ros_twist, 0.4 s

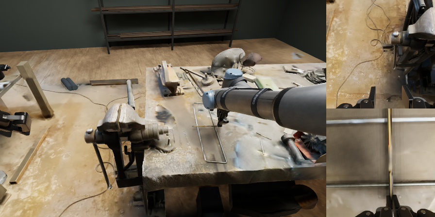R 661 -368 29, 0 0 -100, 99 -15 0, 5. L 378 368 387, 49 1 -87, -3 -100 -3, 40. Camera 5 60 712, 77 -13 -62, -17 -99 0

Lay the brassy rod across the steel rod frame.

right_twist: {linear: {x: 0.000, y: 0.000, z: 0.001}, angular: {x: 0.00, y: 0.00, z: 0.00}}
right_gripper: {position: 0.000}
left_twist: {linear: {x: 0.000, y: 0.000, z: 0.000}, angular: {x: 0.00, y: 0.00, z: 0.00}}
left_gripper: {position: 0.040}
